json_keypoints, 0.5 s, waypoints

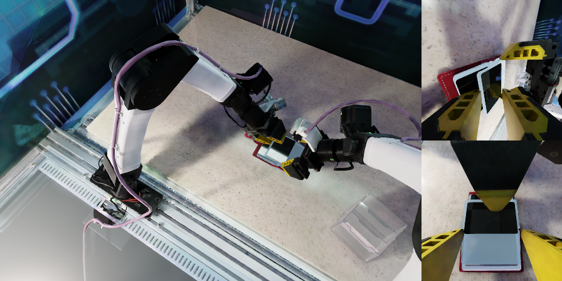R 325 -29 27, -1 67 -74, 100 0 -2, 95. L 328 26 35, 2 -79 -62, -5 -62 79, 34. Camera -83 -10 705, 41 25 -87, 52 -85 0
{"right": {"points": [326.2, -109.7, 115.8, 267.4, -28.6, 28.3, 382.0, -29.1, 25.9]}, "left": {"points": [326.1, 120.7, 109.4, 326.7, 9.7, 56.5, 329.5, 42.7, 14.4]}}

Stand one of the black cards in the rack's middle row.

{"right": {"points": [327.7, -107.0, 118.2, 267.7, -26.8, 30.4, 383.4, -26.1, 28.3]}, "left": {"points": [326.1, 120.6, 109.3, 326.7, 9.4, 56.8, 329.5, 42.7, 14.2]}}
